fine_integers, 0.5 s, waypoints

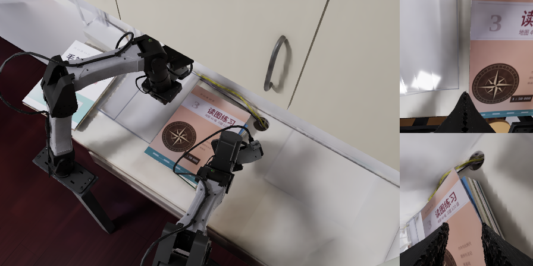R 329 -155 119, 72 24 -65, -38 -65 -66, 41. L 320 79 151, 4 -7 -100, 3 -100 7, 0. Camera -168 -391 1266, 37 26 -89, 58 -82 0
32858,-15545,11928,-22869,8755,-8749,4061,31997,7926,15081,30742,526,648,0

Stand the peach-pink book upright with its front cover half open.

33217,-15235,10921,-22923,8996,-8641,4049,31237,7519,11215,31421,770,-188,0
